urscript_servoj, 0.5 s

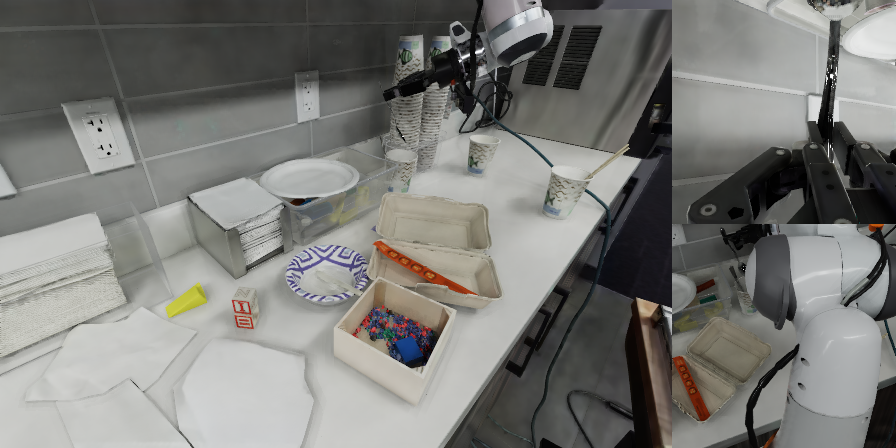R joints -53 24 26 -99 74 137 -111, 729 -275 268, 82 39 -41, -43 90 0, 15. Camera 376 502 430, 46 -71 -54, -84 -55 0
servoj([-0.9299, 0.4237, 0.4513, -1.7262, 1.2958, 2.3872, -1.9338])
rq_move(210)

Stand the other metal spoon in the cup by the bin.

servoj([-0.9324, 0.5030, 0.4537, -1.7419, 1.3480, 2.4128, -2.0630])
rq_move(255)
